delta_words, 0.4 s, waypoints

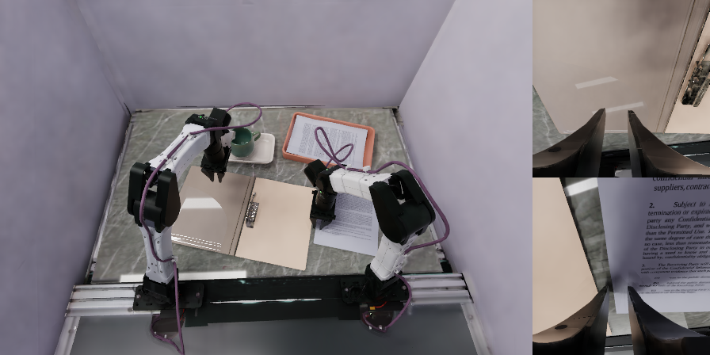R 183 944 409, 0 100 -1, 97 0 -22, 20. L -159 841 532, 2 99 13, 98 0 -20, 24. Camera 957, 1 85 53, 100 -1 0

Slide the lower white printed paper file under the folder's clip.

R right 1 near 4 tipnear 1 close 20 L right 0 close 1
